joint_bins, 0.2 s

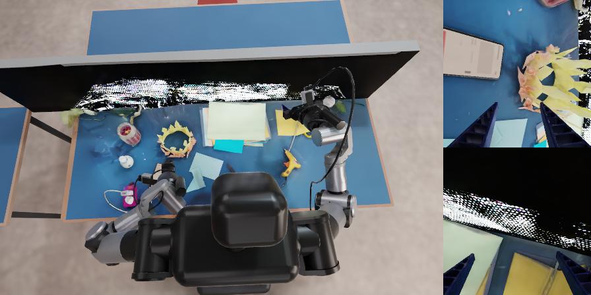R joints -23 -38 -10 -106 -47 67 -96, 542 -310 228, 80 23 -55, 27 -96 -1, 103. L joints -1 53 -33 -147 0 92 -55, 302 266 114, 57 23 -79, 82 -8 57, 56. Camera 47 25 1209, 29 0 -96, -4 -100 -1

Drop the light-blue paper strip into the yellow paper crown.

128 128 128 128 128 128 128 255 116 127 114 128 133 133 147 138
